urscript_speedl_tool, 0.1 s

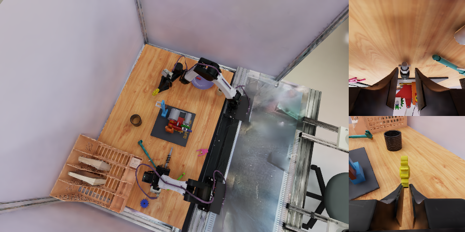R -103 1290 591, -73 -2 -68, -68 0 73, 12. L -60 1324 78, 6 97 25, -95 -2 32, 28. Camera 1349, 0 95 30, 100 0 0

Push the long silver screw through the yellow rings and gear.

speedl(in_tool([0.000, 0.000, 0.000, 0.00, 0.00, 0.00]), a=5) # right
rq_move(255) # right
speedl(in_tool([-0.001, -0.004, 0.005, 0.00, 0.00, 0.00]), a=5) # left
rq_move(169) # left
